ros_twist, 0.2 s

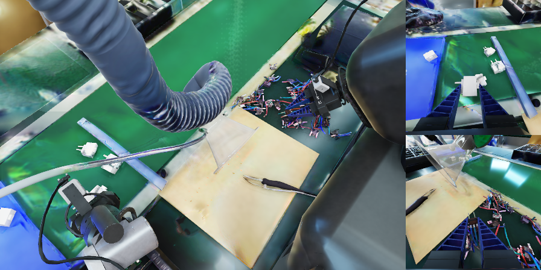R 280 -326 66, 57 65 -50, 75 -66 0, 24. L 505 286 98, 78 -6 -62, -7 -100 0, 43. Camera 117 275 844, 34 -39 -86, -75 -66 0

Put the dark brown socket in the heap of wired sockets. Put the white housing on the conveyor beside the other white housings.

right_twist: {linear: {x: 0.089, y: -0.111, z: -0.014}, angular: {x: -0.02, y: 0.02, z: -0.41}}
right_gripper: {position: 0.000}
left_twist: {linear: {x: 0.130, y: 0.003, z: -0.052}, angular: {x: 0.00, y: -0.01, z: 0.16}}
left_gripper: {position: 0.000}
